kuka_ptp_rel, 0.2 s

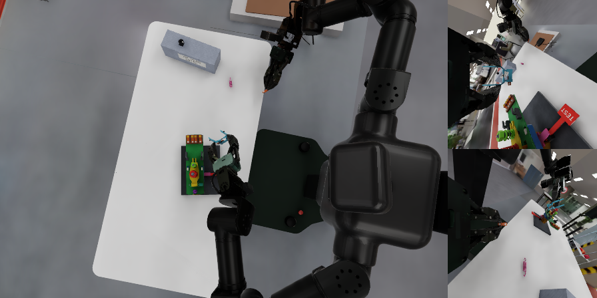R joints -77 -95 120 -92 -75 4 63, 257 -365 92, 14 85 -51, 61 -48 -63, 9. L joints -67 45 -77 -120 -74 -33 -29, 405 -83 204, 32 -72 -62, 70 62 -36, 57. Camera 368 57 1193, 2 -11 -99, -98 -22 1

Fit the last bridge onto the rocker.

R: PTP_REL {A1 -0.62, A2 0.51, A3 -1.02, A4 -1.23, A5 -5.36, A6 7.96, A7 0.84}
R: GRIP(0.0)
L: GRIP(16.0)
